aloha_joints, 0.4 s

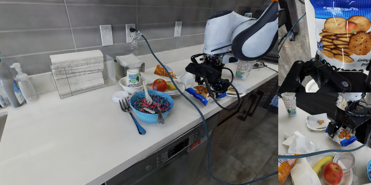R joints 14 25 -3 -133 -25 153 124, 491 79 32, -1 -21 -98, 100 -1 -1, 81. Camera 194 667 367, 73 -46 -50, -54 -84 0
[0.249, 0.428, -0.048, -2.326, -0.428, 2.676, 2.168, 0.92]

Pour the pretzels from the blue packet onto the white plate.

[0.262, 0.464, -0.063, -2.296, -0.438, 2.688, 2.196, 0.70]
